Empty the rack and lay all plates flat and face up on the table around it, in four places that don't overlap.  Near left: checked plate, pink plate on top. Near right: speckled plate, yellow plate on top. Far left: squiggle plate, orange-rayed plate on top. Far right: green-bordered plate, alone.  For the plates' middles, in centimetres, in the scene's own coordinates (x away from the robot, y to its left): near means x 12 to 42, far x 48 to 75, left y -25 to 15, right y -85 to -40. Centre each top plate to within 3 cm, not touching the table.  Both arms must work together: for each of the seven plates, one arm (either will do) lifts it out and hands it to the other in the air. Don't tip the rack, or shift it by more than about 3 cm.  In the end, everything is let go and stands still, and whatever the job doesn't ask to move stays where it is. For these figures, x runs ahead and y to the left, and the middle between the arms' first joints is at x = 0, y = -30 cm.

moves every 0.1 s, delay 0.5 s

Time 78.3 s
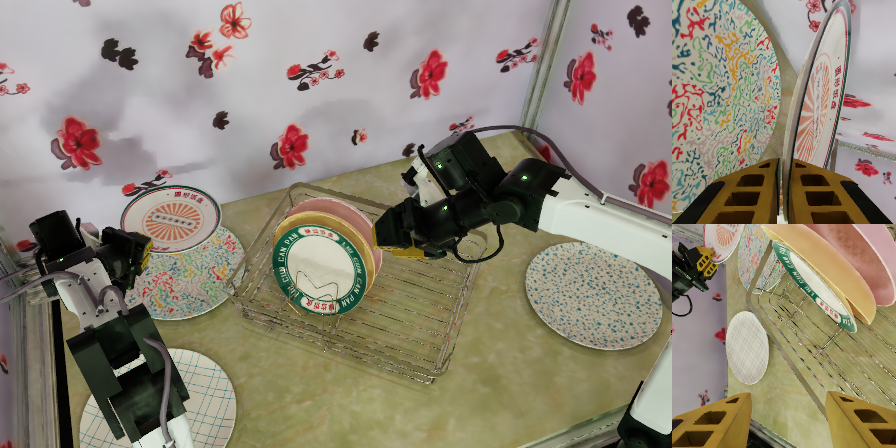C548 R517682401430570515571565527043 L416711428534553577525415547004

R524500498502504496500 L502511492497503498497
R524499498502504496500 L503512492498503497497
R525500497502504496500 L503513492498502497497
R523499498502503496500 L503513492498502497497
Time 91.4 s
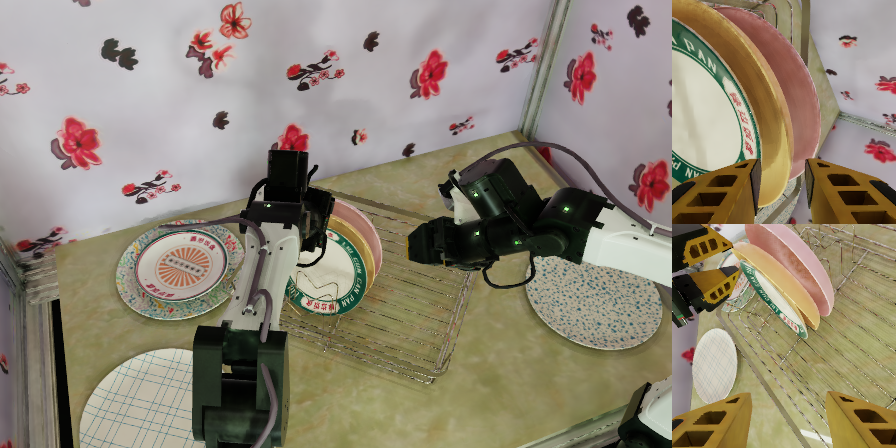C548 R529683400439570538579553531043 L493691427527568568525427563027

R505494500513506503500 L505507512500501499495
R506493500513506503500 L505509510499501499490
R506493500513506503500 L504508505499501499493
R506493499513506503500 L503503504500500499490
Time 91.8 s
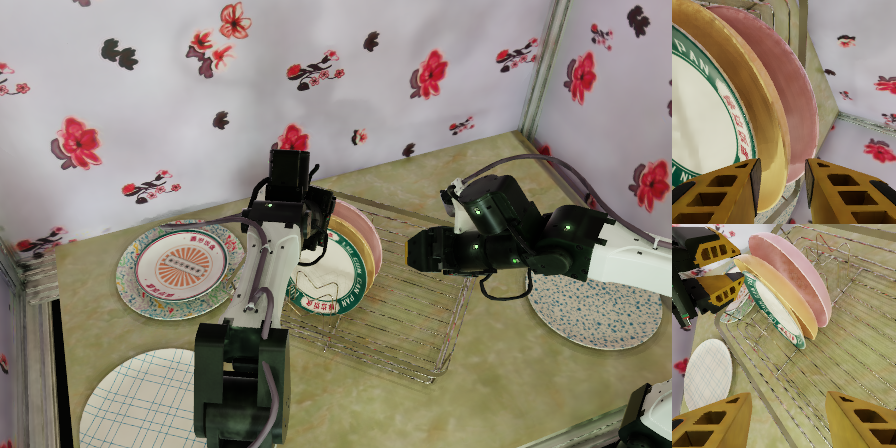C548 R529684399440565547580550533043 L494691428527567569526426562027

R506493499514506503500 L503500503501500499493
R506493499514506502500 L503500504501500499494
R507493499514506502500 L502502503
R507492499514506502500 L501502503500500500492
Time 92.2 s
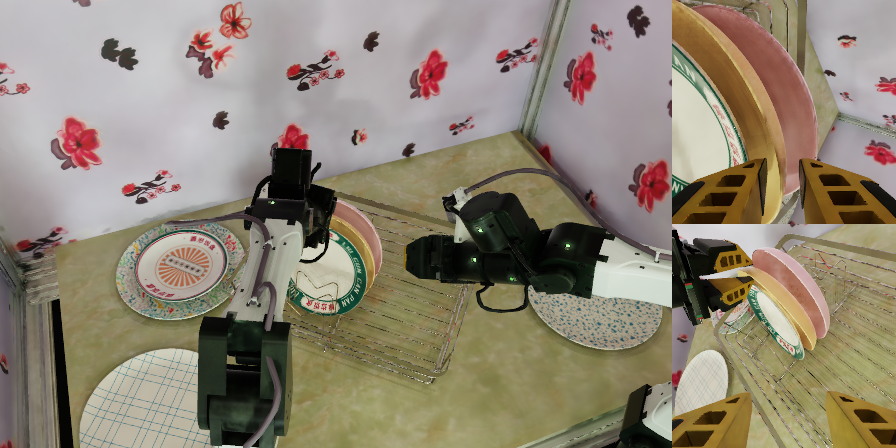C548 R529684399441559556581547535043 L494693431527568568526426562018

R508492499514506502500 L501501502500500500494
R509492499514506502500 L501500502
R509492499514506502500 L501500502
R509492498514506502500 L500498500502500499500
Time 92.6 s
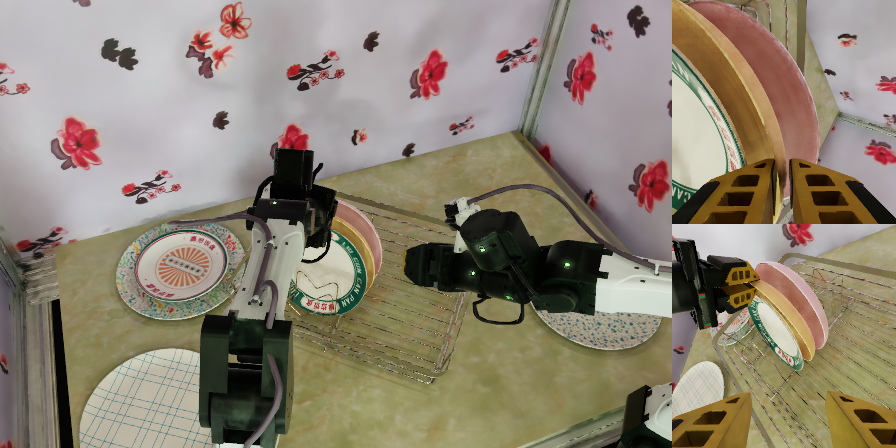C548 R529684398443552564582545537043 L495693431528567569526426562007

R509491497514506502500 L499495498504500498496
R510491497514506502500 L498491496506500497496
R511491497514506502500 L497487493508500497496
R511491497514507502500 L497481491508500496496
